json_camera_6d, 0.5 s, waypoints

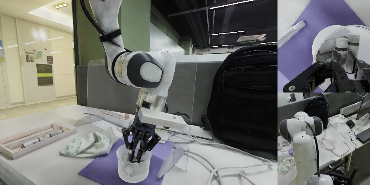R -12 212 444, -27 96 6, -92 -24 -32, 23. Camera 327, 1 -99 -14
{"arm": {"position": [-0.012, 0.212, 0.444], "rotation": [0.290, 0.138, -0.947, -0.918, -0.239, -0.316], "gripper": 0.023}}

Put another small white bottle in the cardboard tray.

{"arm": {"position": [-0.012, 0.209, 0.454], "rotation": [0.290, 0.141, -0.947, -0.920, -0.232, -0.316], "gripper": 0.026}}
